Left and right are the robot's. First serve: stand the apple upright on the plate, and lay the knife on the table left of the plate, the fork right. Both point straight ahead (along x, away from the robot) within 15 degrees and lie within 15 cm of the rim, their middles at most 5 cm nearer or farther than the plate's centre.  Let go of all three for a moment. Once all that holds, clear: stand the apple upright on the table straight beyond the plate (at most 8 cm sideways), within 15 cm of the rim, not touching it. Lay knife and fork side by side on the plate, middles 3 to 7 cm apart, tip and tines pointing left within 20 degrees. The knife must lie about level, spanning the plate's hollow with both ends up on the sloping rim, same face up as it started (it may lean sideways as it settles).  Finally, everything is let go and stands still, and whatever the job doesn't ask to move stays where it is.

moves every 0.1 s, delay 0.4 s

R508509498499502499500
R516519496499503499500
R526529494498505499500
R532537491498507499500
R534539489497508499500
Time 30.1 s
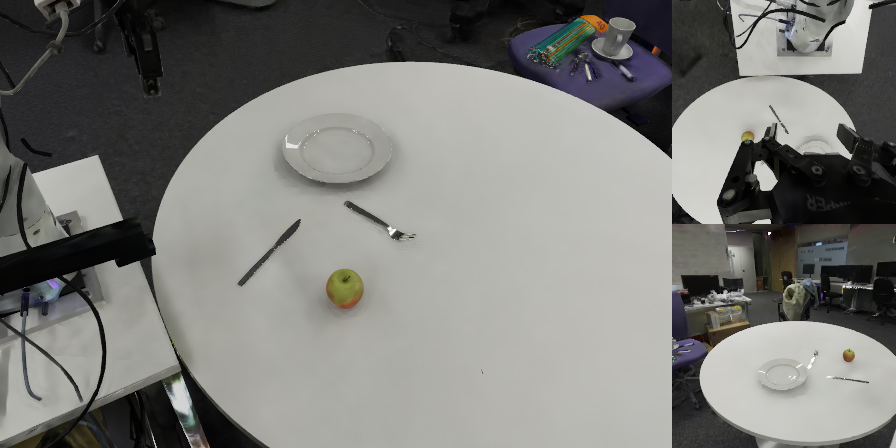C547 R435607415489599508455488588088e326549388

R535540487497509499500
R535539487496509499500
R535538486496509499500
R526528488497507499500
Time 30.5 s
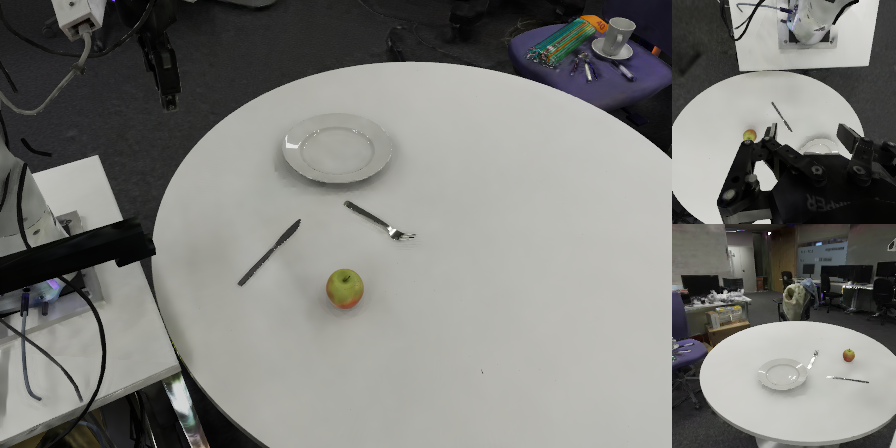C547 R442615415490599508458488590088e331546389

R526528488497507499500
R528530488497507499500
R532534487497508499500
R525528489497506499500
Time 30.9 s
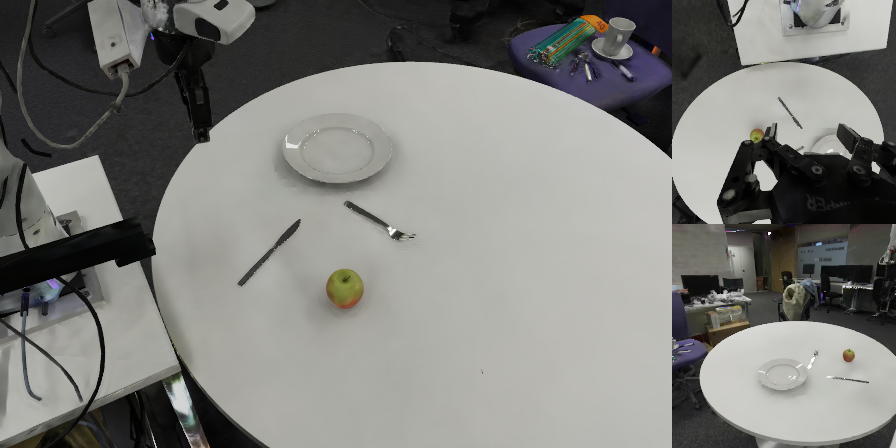C547 R451626413491599507465490593088e339542392

R526529488497506499500
R529530489497507499500
R533533488497508499500
R526526489498507499500
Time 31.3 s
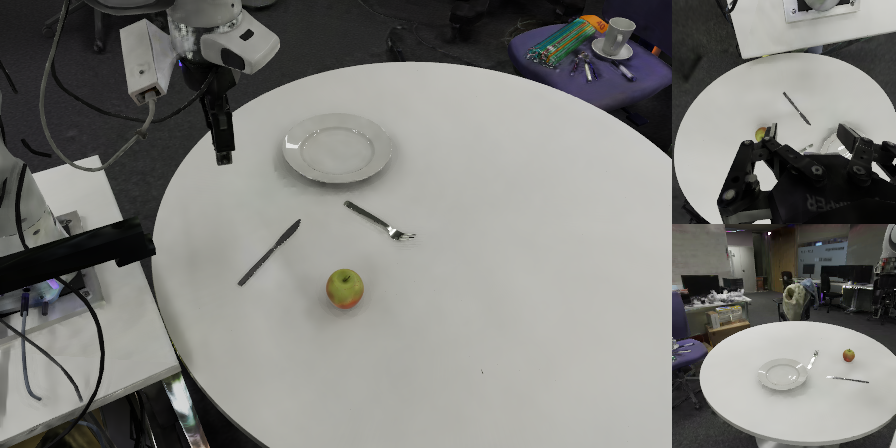C547 R458634411493600506469492595088e347539394

R528528490498507499500
R532528491498507499500
R536531491499508499500
R530524493499507500500
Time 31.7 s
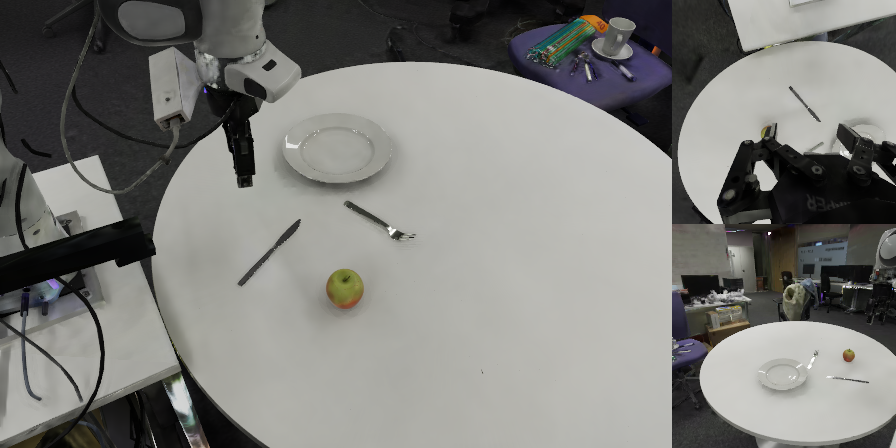C547 R466644409494600504475494597088e357537397

R532526493499507500500
R534528493499508499500
R538532493500509499500
R531526494500507499500
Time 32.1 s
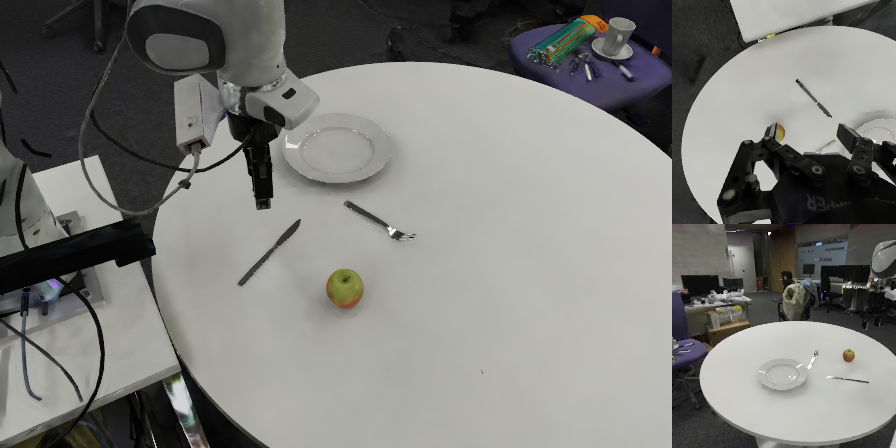C547 R473653406495600503480496598088e367536401

R532528494499507500500
R535529494499507499500
R538532494499507499500
R532526494499506499500
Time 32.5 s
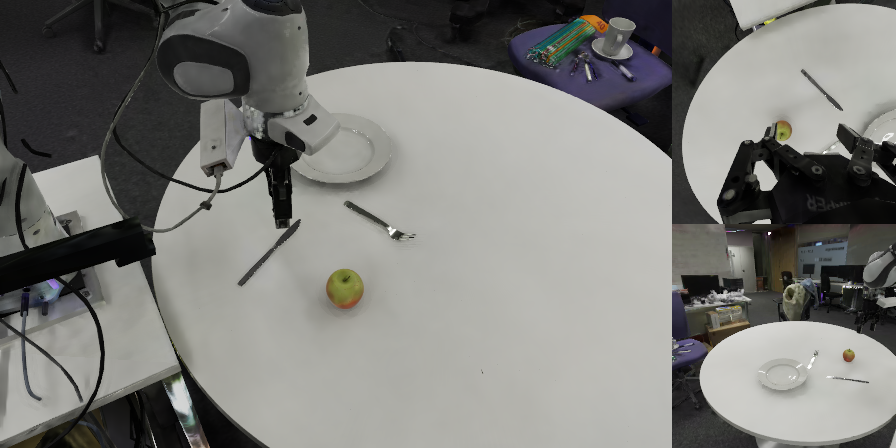C547 R480661405496600503486497599088e379536404

R533528493499506499500
R534529493499506499500
R535529493500506499500
R532527493500505499500
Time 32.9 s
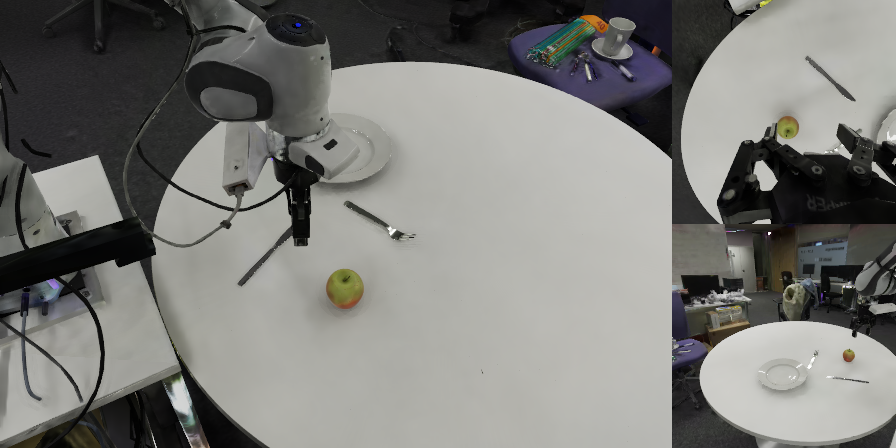C547 R487669403497600502491498600088e389538408

R529524493499504499500
R526520493500503498500
R523516494
R520512495500502498500
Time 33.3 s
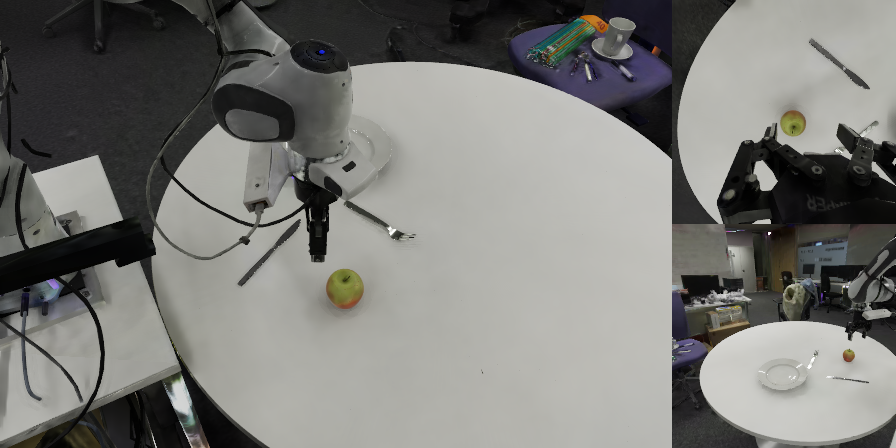C547 R495678402498600501498499600088e401543412

R517510497
R515508498
R514508499501501499500
R514508499
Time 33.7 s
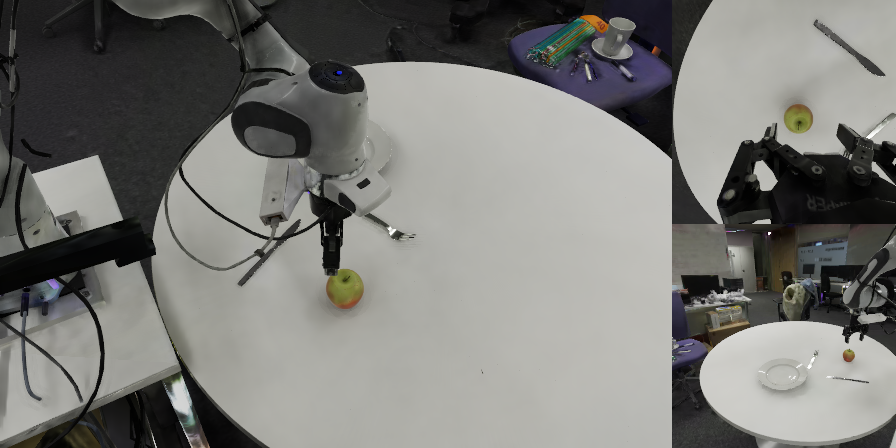C547 R500684400499600499502501600088e408546415

R514508499502502499500
R513506499
R511504499
R509502500
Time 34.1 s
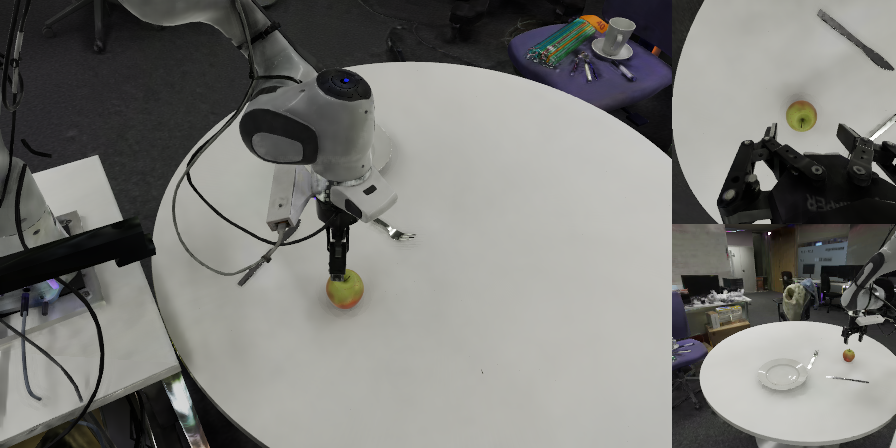C547 R502686400499600499502501600088e411548416

R508500500
R507500501
R506500500
R504500500
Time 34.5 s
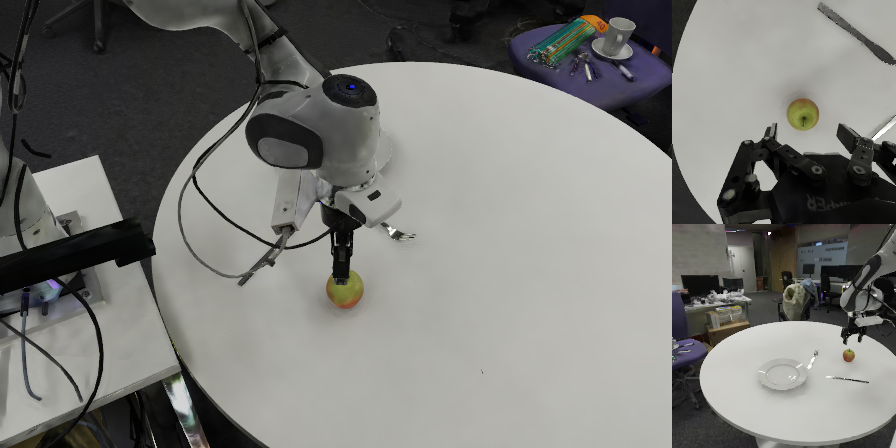C547 R503687399499600499504501600088e412550416

hold
hold
hold
hold
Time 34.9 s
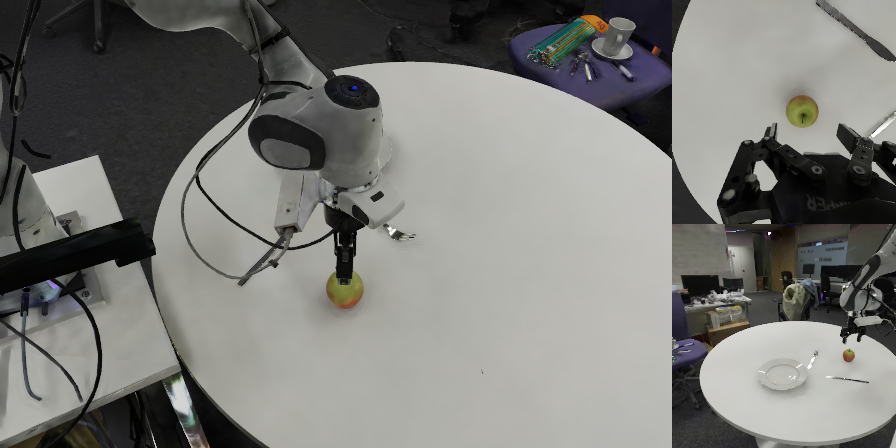C547 R505687399500600500504500600088e413550416

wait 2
R499509501
R498518503
R498532504
R497543503
R497538501
R498537499
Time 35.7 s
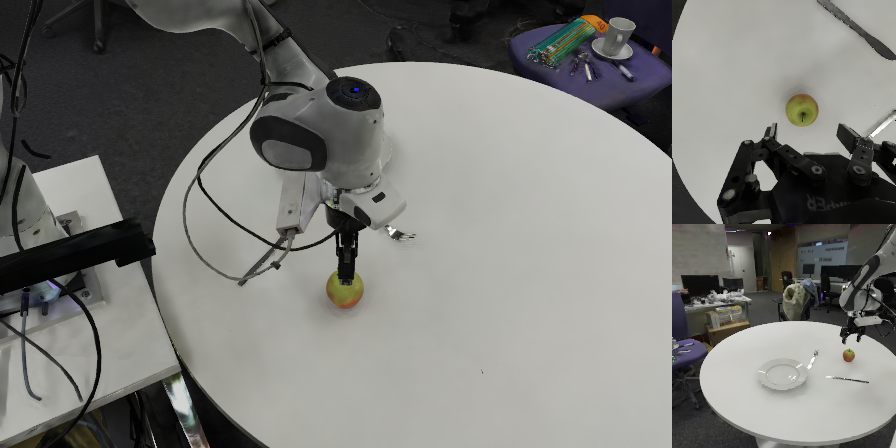C547 R505688400500600501504499600088e414551416

R500534499
R502527499
R502523499
R503514499
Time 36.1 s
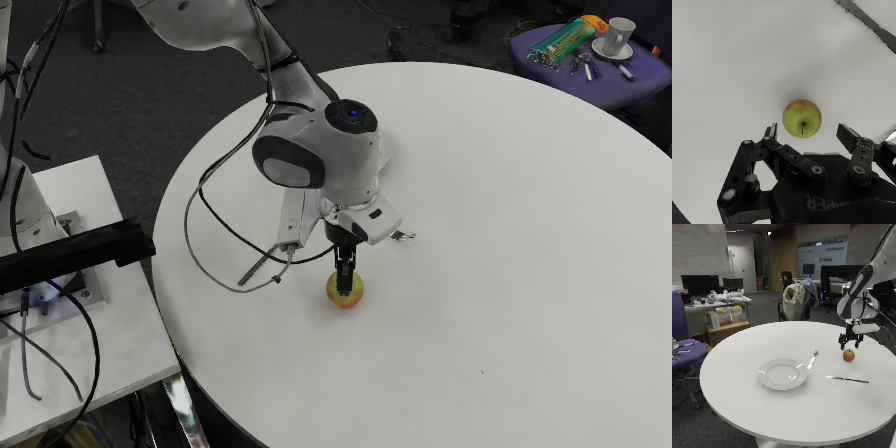C547 R504700401499600500504500600088e420556417

R503507499
R503502500500499499495
R502500500500499499495
R501500500500500499491
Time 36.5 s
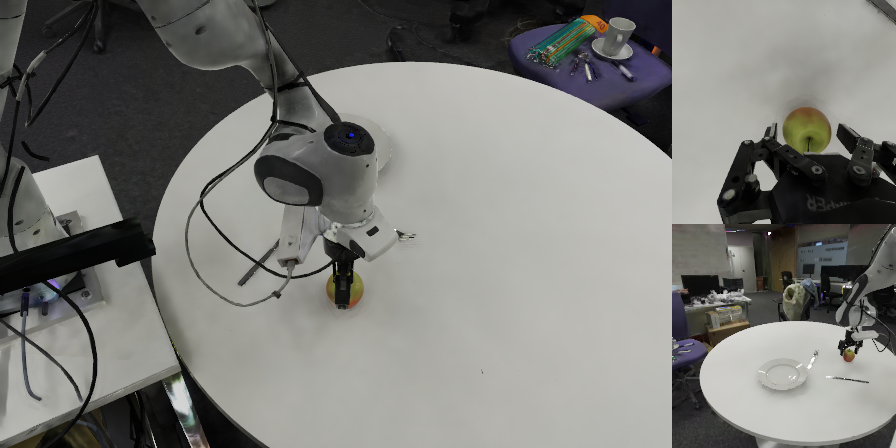C547 R504707401499600500504500600088e424559418

R500500500500500500495
R500500500500500500460
R500500500500500500460
R500500500500500500460
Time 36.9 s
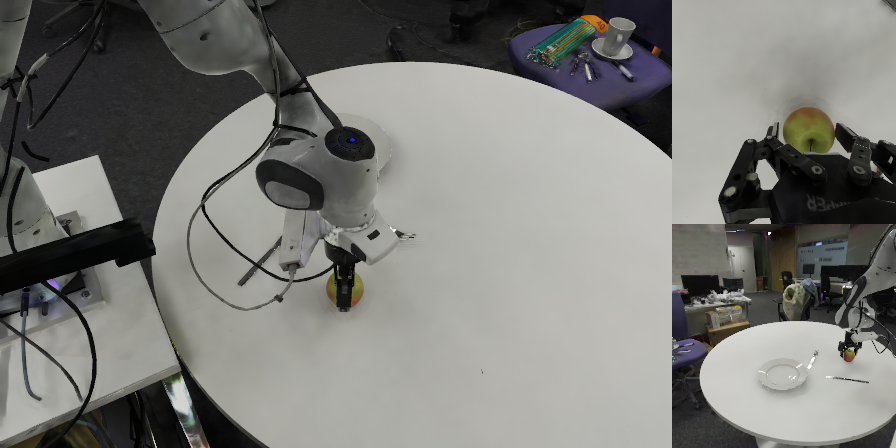C547 R505709401500600500503500600082e425561418

R499501500500500500460
R498501500500500500460
R498501500500500500460
R498501500500500500460
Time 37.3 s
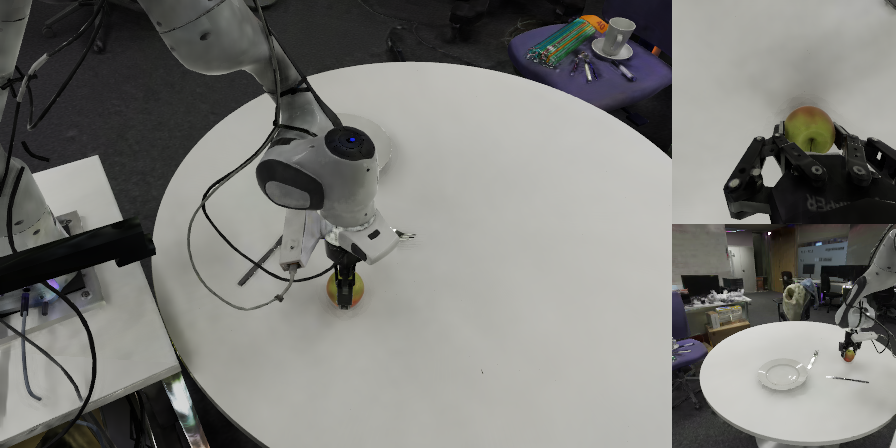C547 R505708401500600500503500600067e425561418

R498501500
R498501500
R498501500
R498501500
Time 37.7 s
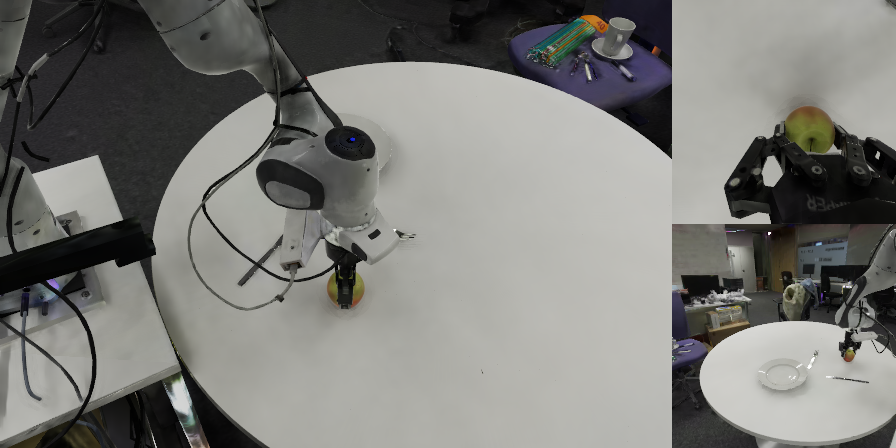C547 R505708401500600500504500600066e424560417

R498492500
R498483500
R498466500
R498449500
R496452500
R492462500
R489476500499500503490
R488486500498500503490
R490491499497500503490
R492491499497501503490
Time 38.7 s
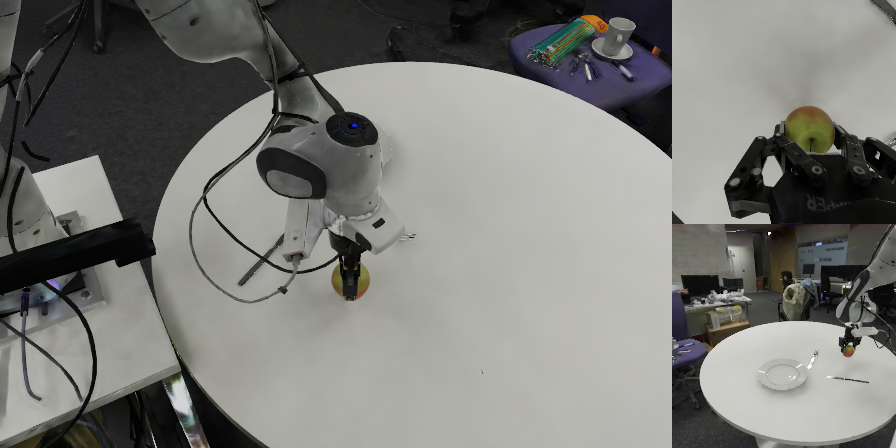C547 R507699401503600502503498600066e421557417

R494490500498501502490
R496491501
R498494500
R499497499
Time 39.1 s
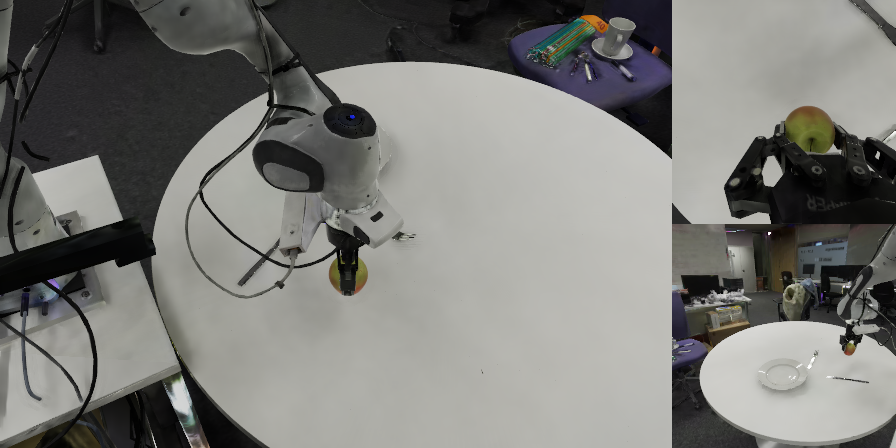C547 R506698401501600501502499600066e419555416

hold
hold
R501502500
R501502500
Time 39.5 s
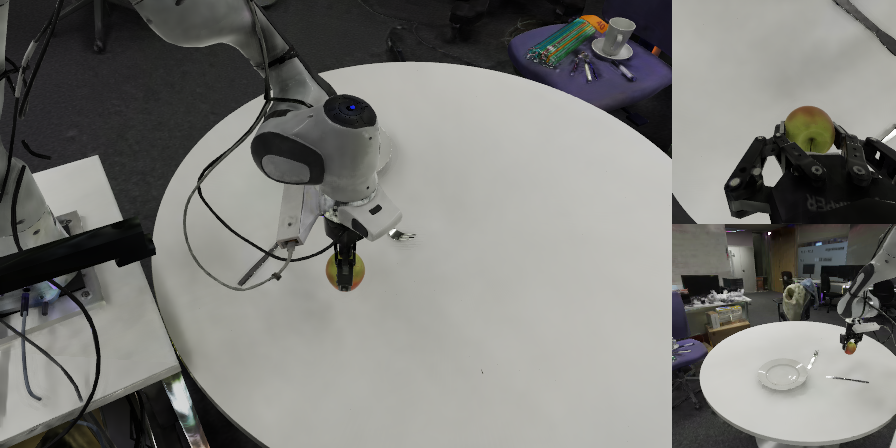C547 R505695401500600500503500600066e418553417

R502502500
R502502500
R502502500
R502502500
R502502500
R501502513
R501502526500498500490
R501502540500496500490
R500502549500495500490
R499501551500495500490
R499501535
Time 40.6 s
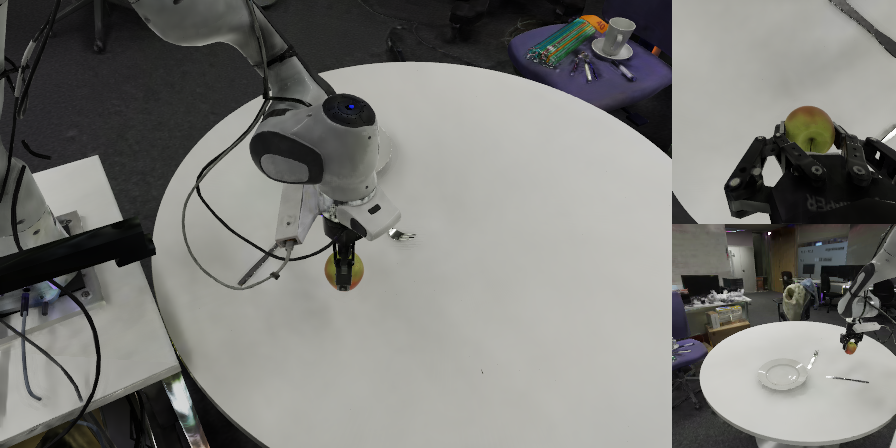C547 R504695402500600500503500600066e417553417

R499500533500497499490
R500500534500497499490
R500500541500497499490
R501499535
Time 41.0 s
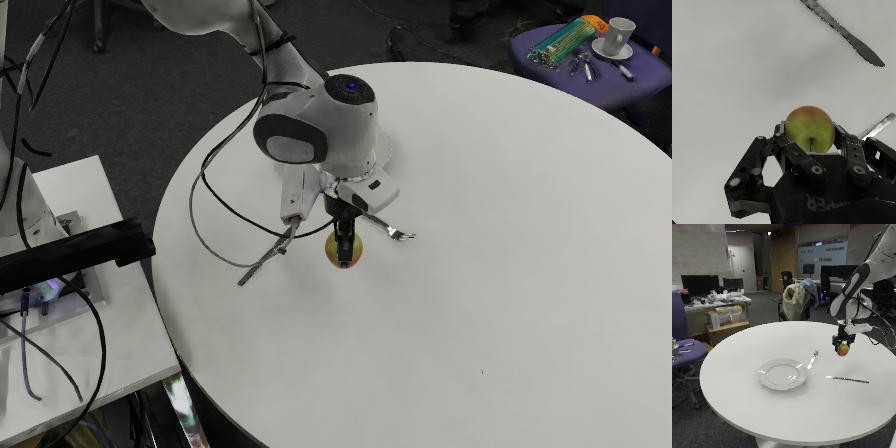C547 R504696418499600500497500600066e416553422

R502499538500497499490
R503498539500497499490
R504498544500496499490
R505499536500497499490
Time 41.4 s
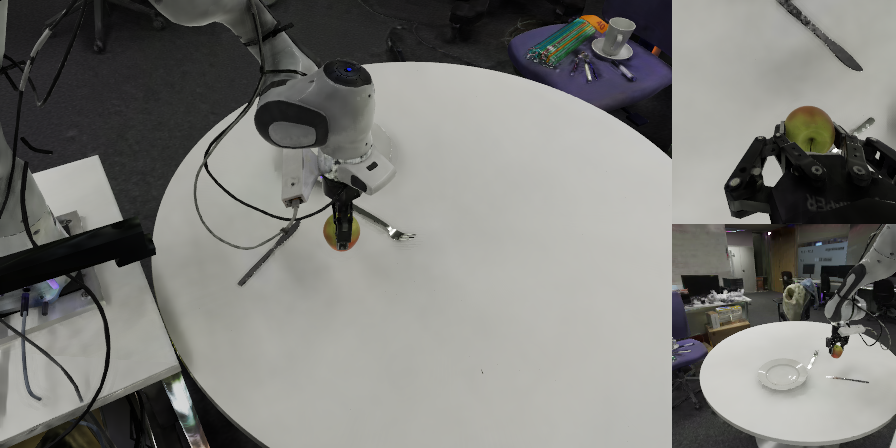C547 R503696428499600500494500600066e415553425

R505500538500497499490
R505501539500497500490
R505502544499496500490
R505503536499497500490
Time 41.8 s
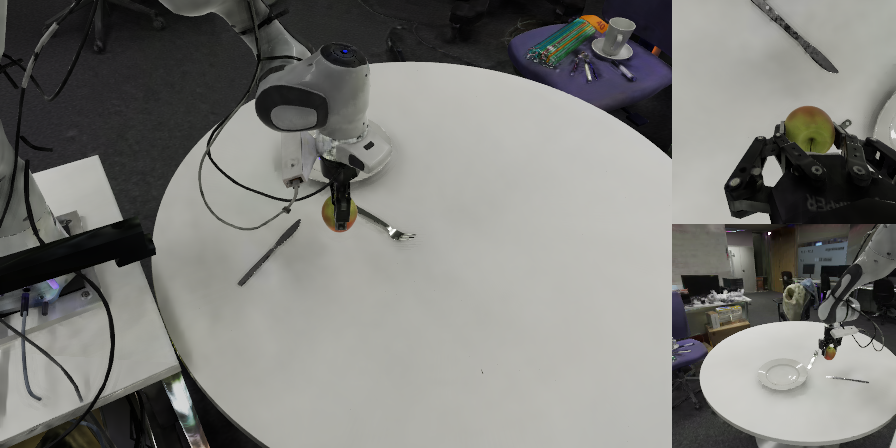C547 R502695440500600500490500600066e414553428

R504503538499497500490
R504503540500496501490
R504502545500496501490
R505502536500497501490
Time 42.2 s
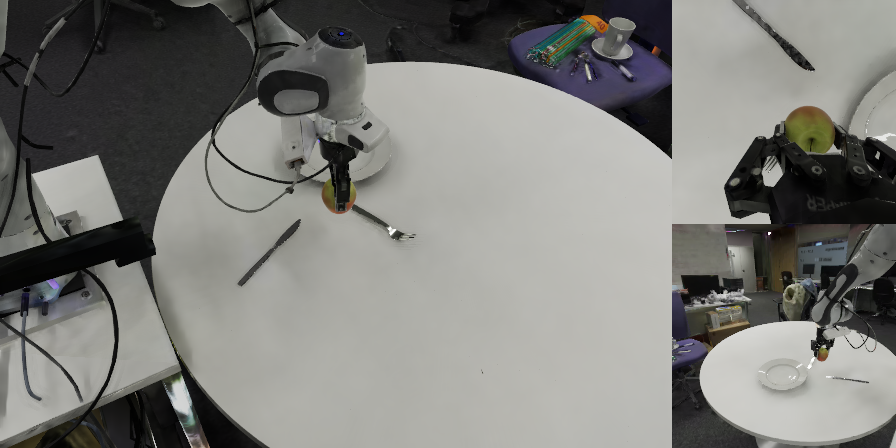C547 R502695452501600500487500599066e414554432

R505503538499497501490
R504503540499497501490
R504503546499496501490
R504503538500497501490
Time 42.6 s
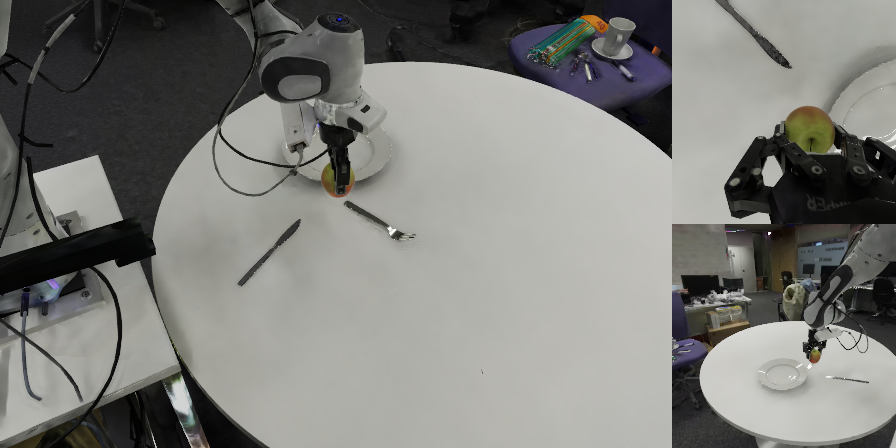C547 R501695462501600500483500599066e414555435

R505503540500497501490
R505504541500496501490
R505503546499496500490
R505504538499497500490
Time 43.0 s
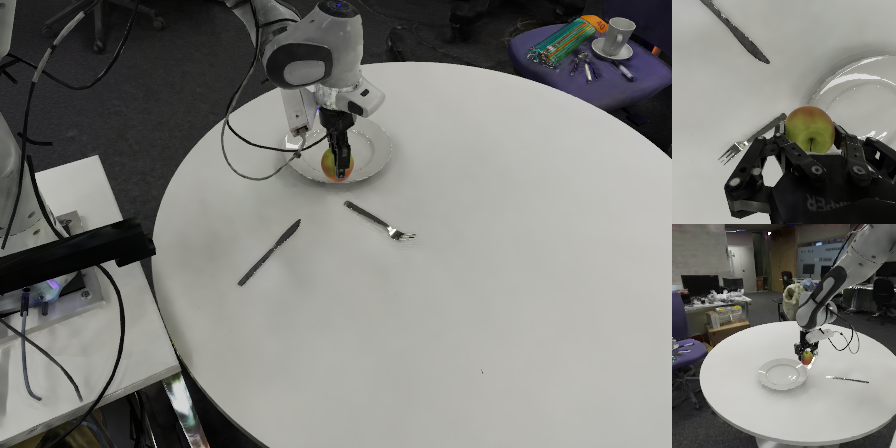C547 R501695473500600500480500598066e414557439

R504505541499497501490
R504507542500496501490
R505507547500496501490
R505507538500497501490
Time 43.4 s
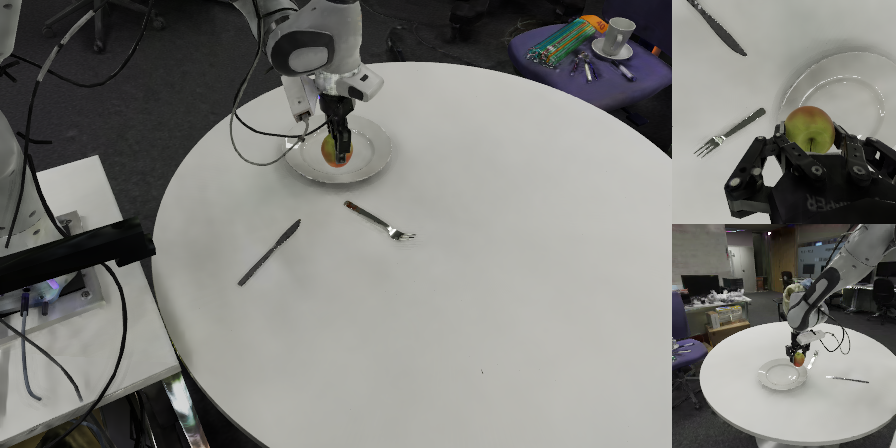C547 R501695486501600500475500597066e414560443

R505517533499497501490
R505526528499497501490
R505530520
R505531514
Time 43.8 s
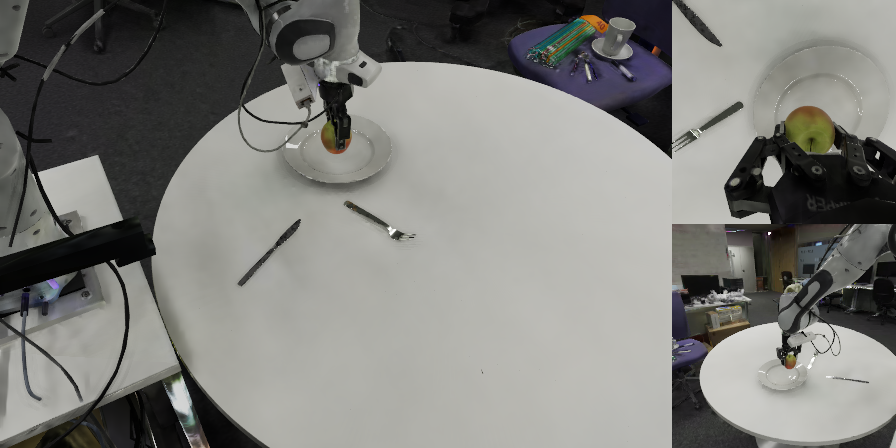C547 R500695496500600500472500596066e415563447

R506523509
R507514507
R507507507
R507503507
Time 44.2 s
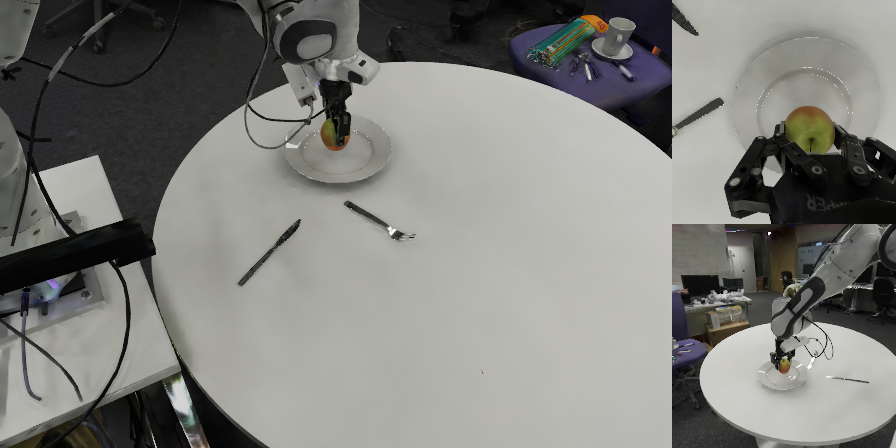C547 R500701503499600500469500595066e417568451

R506503506
R503503504
R501504502501500499522
R500503500501500500522
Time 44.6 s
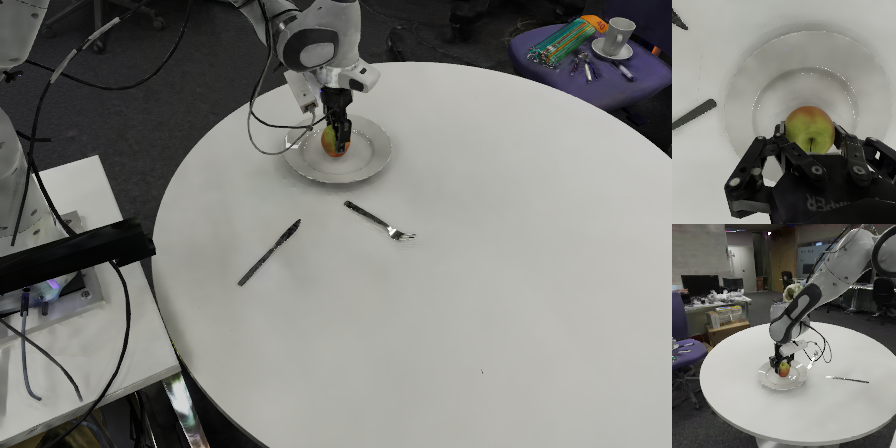C547 R500705504499600499469501595066e419571453

R500501499501500500522
R499501499500500500516
R499500499500500500506
hold
